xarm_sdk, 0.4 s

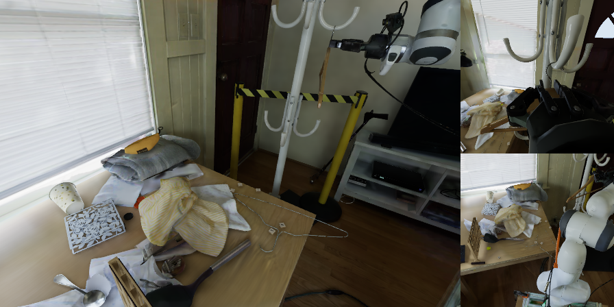R 719 -120 581, 79 61 0, 61 -79 4, 34. Camera 146 672 642, 72 -47 -52, -52 -85 5
arm.set_servo_cartesian([718.6, -119.9, 581.2, 88.9, -87.6, 128.7])
arm.set_gripper_position(324)

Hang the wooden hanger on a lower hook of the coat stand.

arm.set_servo_cartesian([726.9, -122.8, 582.1, 89.3, -86.4, 128.2])
arm.set_gripper_position(328)
